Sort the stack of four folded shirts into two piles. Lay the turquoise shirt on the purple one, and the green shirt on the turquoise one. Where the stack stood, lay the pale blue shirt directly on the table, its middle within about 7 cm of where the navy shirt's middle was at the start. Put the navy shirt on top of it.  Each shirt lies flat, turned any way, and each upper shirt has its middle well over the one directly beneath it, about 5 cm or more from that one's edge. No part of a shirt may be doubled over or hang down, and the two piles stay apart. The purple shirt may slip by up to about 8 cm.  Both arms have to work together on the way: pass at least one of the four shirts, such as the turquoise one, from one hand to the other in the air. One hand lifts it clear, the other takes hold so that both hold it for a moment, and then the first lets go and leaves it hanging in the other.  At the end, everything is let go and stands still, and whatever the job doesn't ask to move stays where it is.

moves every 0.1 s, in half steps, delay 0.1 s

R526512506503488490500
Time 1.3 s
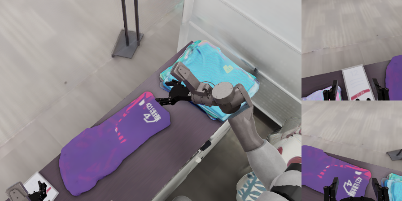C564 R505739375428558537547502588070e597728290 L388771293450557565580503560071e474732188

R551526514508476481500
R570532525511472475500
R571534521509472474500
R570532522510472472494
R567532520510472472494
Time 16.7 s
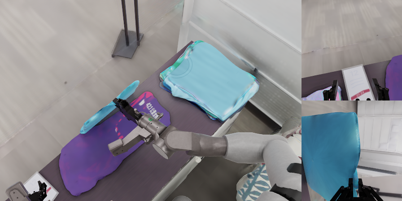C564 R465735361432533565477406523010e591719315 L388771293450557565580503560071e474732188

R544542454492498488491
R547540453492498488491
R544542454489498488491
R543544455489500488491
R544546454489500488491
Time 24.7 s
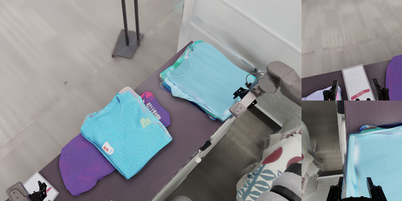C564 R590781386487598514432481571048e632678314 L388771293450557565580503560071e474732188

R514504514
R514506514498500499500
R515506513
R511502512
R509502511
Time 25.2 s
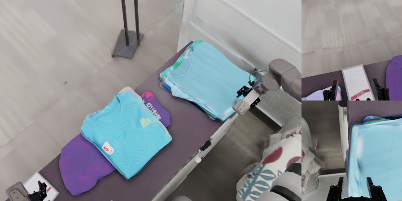C564 R594783388488598513432482571048e630677317 L388771293450557565580503560071e474732188

R508502512
R508502512
R508502509
R505500507
R500498506
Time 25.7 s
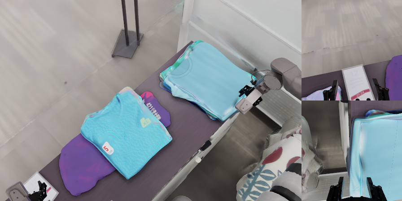C564 R597784390488598513432482571048e630676318 L388771293450557565580503560071e474732188

R498496506
R496496505
R497498503
R497498503
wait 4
R498520506
R494540510
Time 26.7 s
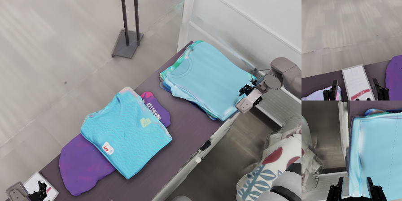C564 R596785391488598513432482571048e629677318 L388771293450557565580503560071e474732188

R498540509
R491532508
R492528504
R494522500
R497514500497500500481
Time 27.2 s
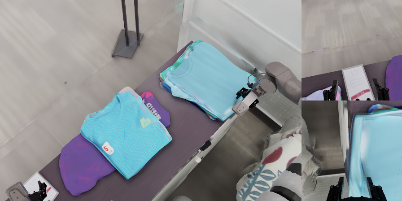C564 R596793392488598514432482571048e625683320 L388771293450557565580503560071e474732188

R498510499497500500481
R497510500500502500460
R498512499500500500468
R498510496500500500483
R500504497500500500491
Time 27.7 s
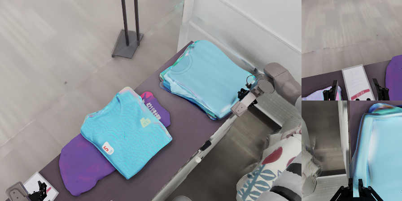C564 R596795392488598513432483571010e624685320 L388771293450557565580503560071e474732188

R495468503506500508491
R492436509514500514491
R503454505509498505491
R502466494507496504491
R494464500511500509491
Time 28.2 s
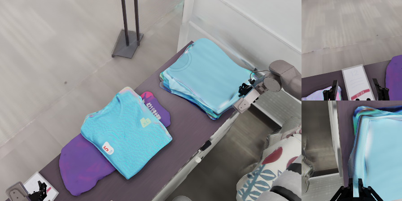C564 R593786395480596521434472570010e628676319 L388771293450557565580503560071e474732188

R491438511517500514491
R486428517520500522491
R478420526527502527491
R470422532528502526491
R469422534527502527491
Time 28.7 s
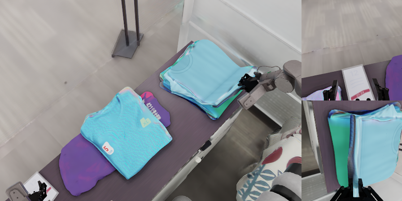C564 R588769400464585538441448562010e636678308 L388771293450557565580503560071e474732188

R464420540527500527491
R461422543528500526491
R455416548528500526491
R455412548528500526491
R456406549526500525491
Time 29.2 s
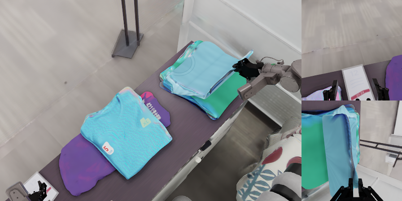C564 R577748411446563556456422546010e637683302 L388771293450557565580503560071e474732188

R457404548525502523491
R457400548523502522491
R456398546522500521491
R457394545522500521491
R460394545520500520491e484510523
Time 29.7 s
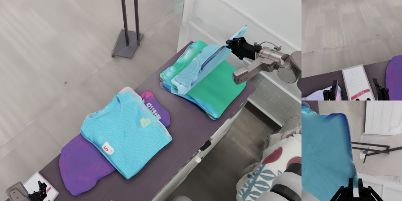C564 R566724423436539567474408528010e635685305 L388771293450557565580503560071e474732188

R461396546521500518491e483508527
R460394545521500518491
R466408537516500516491
R470420532513500513491
R485456518508500506491
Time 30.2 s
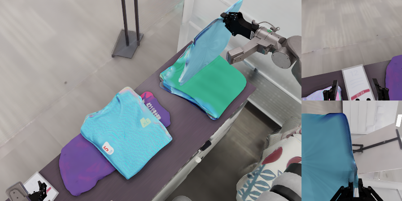C564 R557700433432517571488402513010e631685311 L388771293450557565580503560071e474732188

R493484505
hold
hold
hold
R479498482 L514482512499508502500
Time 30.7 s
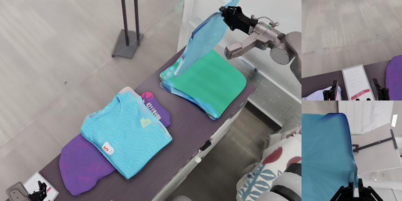C564 R555697435432515572490401511010e631684313 L388771293450557565580503560071e474732188

R454498464 L526464522499516504500
R442498451 L529452527499520507500
R443498450 L532450527499522507500
R443500450500498500491 L535448530499524507500
R442502451 L535448530499524507500
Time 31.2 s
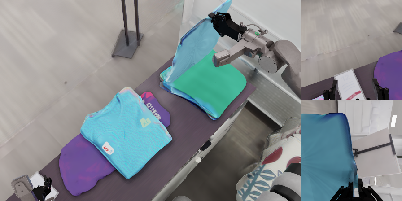C564 R544696426432514572490401510010e631687310 L396762299458556571588506547071e470731186

R442504451 L534448528499524507495
R442502451500496500491 L534448528498524509495
R442502451 L534448528498524509500
R443502452 L535448530499524507500
R440498450 L534448528499524507500
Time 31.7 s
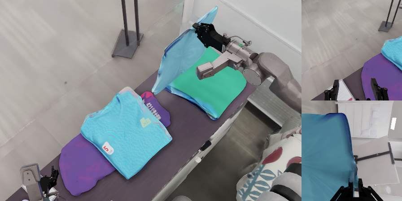C564 R530696414432514571490401511010e631687309 L405749306471555578596512527066e462727184

R439496451 L532448530499522507500
R439496451 L531448529499522507500
R437496450e489500517 L534450528499524507500
R437496450500496500491e486498520 L532450527498524509500
R439494451 L534450528498524509495
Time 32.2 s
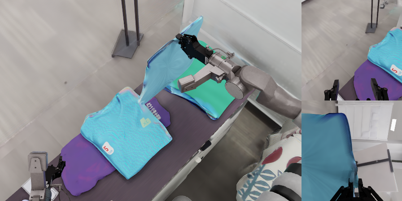C564 R515696402431515571490401511010e629686313 L414737313486555582598517506066e453722186

R439494451 L534448528499524507495
R439496449502496501491 L532450527499524507500
R439494449 L529450527499524507500
R439494451 L529450527498524509500
R438490453503496500491 L529450527498522509500
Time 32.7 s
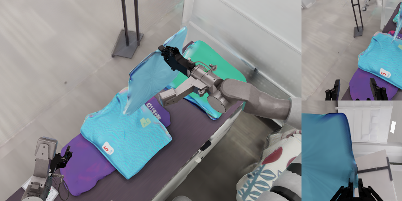C564 R501697391431515571490401511010e624683321 L424725320501555583596522484062e443715191

R438486453 L531450529499522507500
R438486453 L531450529499524507500
R437488450 L532450530499524507500
R437488450499496504491 L534450531501522508494
R436490449 L535448530501522508494
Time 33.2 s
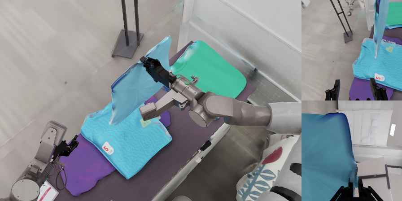C564 R486696379430515570489401510010e613693326 L432713327515557581589527464061e435706199

R439490451 L535450530499524507500
R437492450 L534448531499524507500
R440492453 L532450530499522507500
R448494459 L528456526500518506500
R460494469 L520468520499514504500
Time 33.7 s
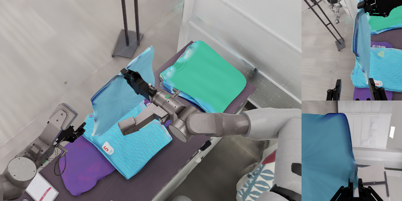C564 R472695368429514569490401510010e598702329 L441701334528559576578532446057e431696209

R471496478 L518474515499512504500
R479496485500498500491 L517476514500510503500
R483496489 L515480513500508503500e490468512
R488496490e484516492 L512484510499506502500e488468508
R489498491e486520488 L502490507499504504500
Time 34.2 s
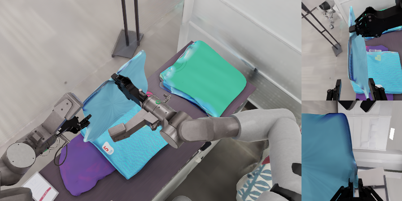C564 R466695364429514569489401510010e591705329 L446694337534559573572533439057e430690214

R491502492 L503490505500504503500
R492500494 L509492505499506502500
R491500492 L510490506
R491498492 L508490506499504502500e493476505
R494498495 L506494505e492476501
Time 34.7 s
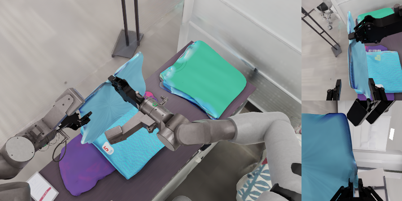C564 R464695362429514568489401510010e588708328 L448692339536560571569534436057e429686216

L496498502
Re499510492 L496500499
Re499510492
hold
hold
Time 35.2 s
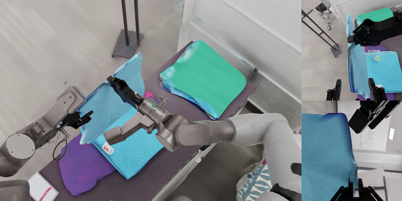C564 R464695361429514568490401510010e587709328 L448691339536561571568534435057e428684217

L510518522
L519534539
L528542542
L518528525
L513522522
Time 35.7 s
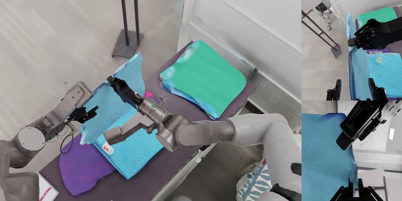C564 R464695361429514568490401510010e587709327 L451697345536561571568534436057e430685221

L512520523
L516522521
L513518516
L510516513
L508514512
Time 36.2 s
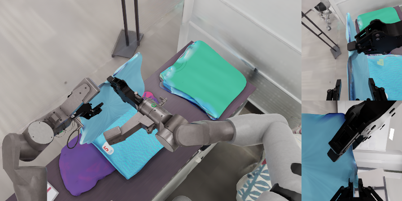C564 R464695361429514568490401510010e587709327 L453701350536561571568534436057e433686225

L508512512
L508512512
L508512512
L508510509
L505506504500502500460
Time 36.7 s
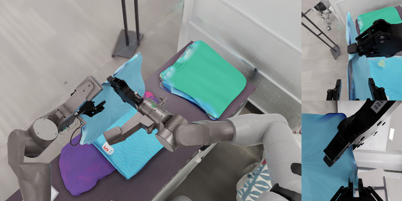C564 R464695361429514568490401510010e587709327 L455703353536561571568534436057e434686227

L503504500500502500460
L503504500500500500460
L503504500500500500475
L505504497498502499488
L507502498498502499491
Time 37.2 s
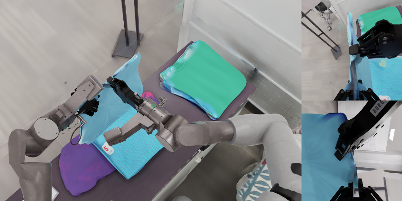C564 R464695361428515568489401510010e587709327 L454703353536561571568535436010e434687227

L507502498498502499491
R502498504 L507502498500502500491
R502498504 L507502498
R500498503 L507502498
L507502498
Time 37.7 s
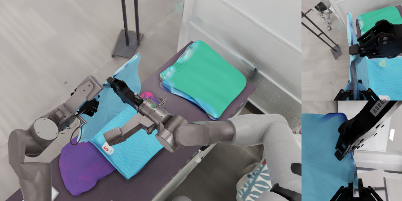C564 R464695361428515568489401510010e587709327 L454703353536561571568535436010e434687227

R500498503 L507502498
R500498503 L507502498
R500498503 L507502498
R502498504 L507502498
R502498504 L507502498
L507502498
L507502498
R500498503 L507502498
L507502498
R502498504 L507502498
R503498503500500500517 L507502498
R504498501500500500517 L507502498
R530498489498500499523 L507502498
R558506478497500495512 L508498499
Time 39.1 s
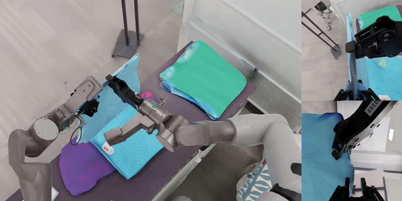C564 R465694361428514568490401510026e589708327 L454704353536561571568535436010e434687227

R560510469495498493506
R555526497489498488505e556486487 L490496494501494498491
R553538524486498483505e557482488 L482494485502490501491
R556538536486500483500 L473494480502488501491
R550538540486500483500 L473492480502490501491
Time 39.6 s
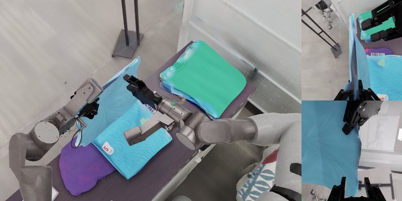C564 R479697361430525567482403517039e602703326 L454704351534561572570535438010e434688225

R546538544486500483500 L473494480502488501491
R548538548486500483500 L473492480502488501491
R548540548486500483505 L474494478502488501491
R548540548487500481505 L471492478502488501491
R548542545487500481500 L473494480502488501491
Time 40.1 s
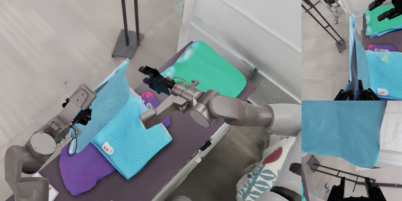C564 R490705373434542562470409529042e613694325 L448703346526561575576536445009e431690219

R549542544486500483500 L473492480502488501491
R551544542486500483500 L474494478502490501491
R552544541486500483500 L473492480502488501491
R554548535486500483500 L471494478500488503491
R555550533486500483500 L473492480502488501491
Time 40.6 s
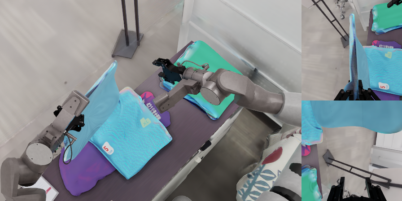C564 R502714385440557556458418539043e619686325 L442702340518561577580537452009e430692213

R555552531484500484500 L470492480502488501491
R556550526486500486506 L473494480502488501491
R557552522487500484506 L474494478502488501491
R557556519486500483500 L474494478502488501491
R557556516486500486500 L471492478500488503491
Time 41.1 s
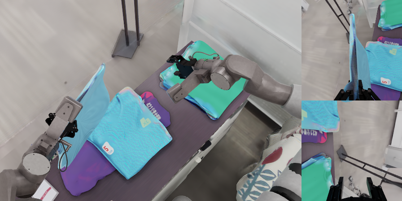C564 R516725393448570549449429547049e623681324 L437701335510560579584538461009e429693208

R557554513487500487500 L471492478500488503491
R558556509486500488500 L471492478502488501491
R559556505486500488500 L471492478502488501491
R560558503486500488500 L471492478502488501491
R558558502487500487500 L472492477502488501491
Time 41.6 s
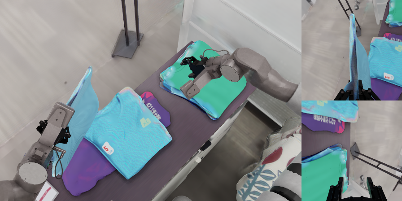C564 R530736397456579542442439554049e625681322 L431699330502560580587539469010e429694204

R558556499489500488500 L472494477502488501491
R557556498488498490500 L474494478500488503491
R559558498488500490500 L474494478500488503491
R559556498489500488500 L471492478503488503491
R559558495489500488500 L470492477503488503491
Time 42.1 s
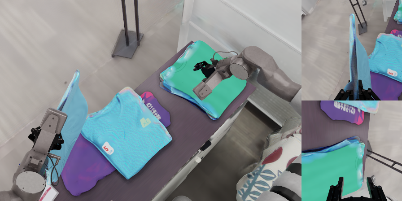C564 R544749399463586535437449558049e626683320 L426698325494560580589540477010e429696200

R558556496488500490500 L470494477500488503491
R559558495488500490500 L471492478500488503491
R559558495488500490500 L471492478502488501491
R559556495489498488500 L472492477502488501491
R558554496489498488500 L474494478502488501491
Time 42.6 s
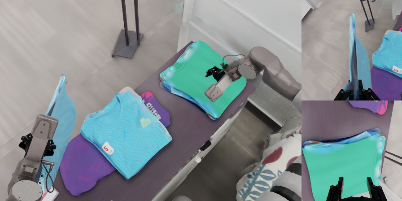C564 R558761399471591528433460562049e626683319 L420697320485559579590541486010e429697196

R555552499489500488500 L474494481500488503491e496494483
R557550501489500488500 L474494481500490503491e496492483
R555548499489500491500 L479494482500492503491
R554548501489500491500 L483494486502494501491
R550546500489500491500 L485494490502494501491
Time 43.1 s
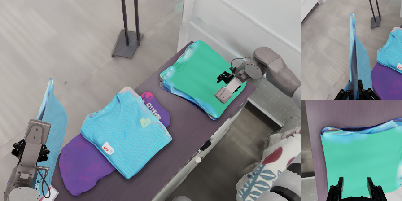C564 R573774400479596520430471565049e624683321 L415697315479559578591541493010e429697193

R531532497494500495500 L487494494
R524526496495500496500 L490496494
R525526495494498495500 L488496493500496503491
R524526494494498495500 L488496493
R517520496495500496500 L490494494
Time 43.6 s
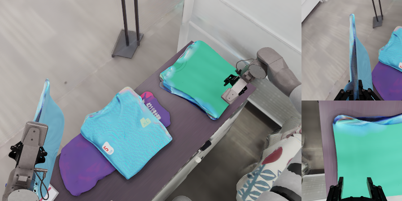C564 R582781401484597516428478566049e622686322 L414697314477559578591542495010e429697192

R515518494494500498500 L490496497502496501491e494488492
R512516492 L490496497
R511514493497498497500 L491496495
R511514493 L493494496
R508514494494500498500 L494496498
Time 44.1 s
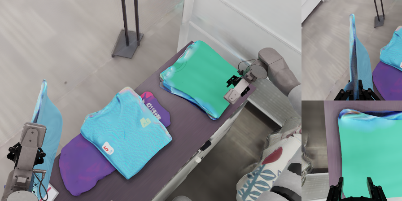C564 R585784402486598514428480566049e620689323 L413696313476559577591542496010e428696191

R508514494 L494496498500498500491
R504510495 L494496498
R502508494 L494494498
R499506492 L496496499
R499506492 L496498499
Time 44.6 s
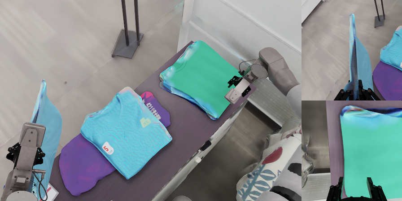C564 R587785402487598513428482567049e619690323 L413696313476559577591542497010e428695191

R499504492
R501504493
R501504493
R501502496
hold
hold
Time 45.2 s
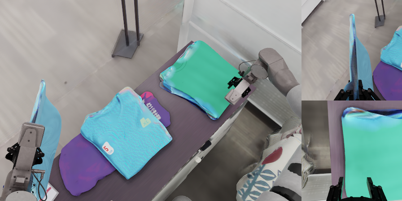C564 R587786401487598512428482567049e618690323 L412696313475559577591542497010e428695191

hold
R500522500
R502542501
R496546502
R495538506502502501500
R495526506
R497520503
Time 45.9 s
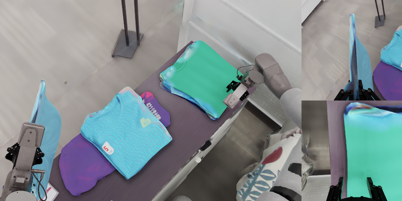C564 R587795401488599512428483567049e614695324 L412696313475559577591542497010e428695191

R497512503500502500480
R496508502500502500480
R497508503500500500460
R499510504500500500469
R497508503500502500483
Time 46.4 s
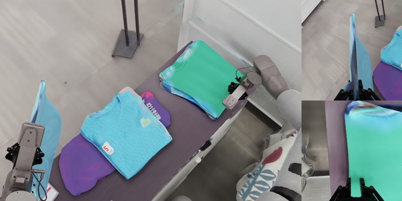C564 R587798402488599512428483567014e613697324 L412696313475559577591542497010e428695191

R496504502502502501491
R492468504508500509491
R488432508513500516491
R489406519521498518491
R485402524526500522491
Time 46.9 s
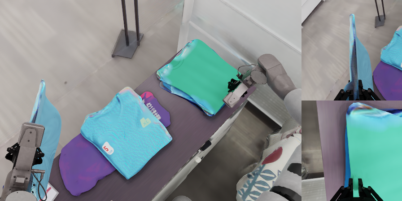C564 R583789404478596519431471566010e618692322 L412696313475559577591542497010e428695191

R484412523525498523491
R484424523525498523491
R475426526525500523491
R469424531526500525491
R462422539527500527491
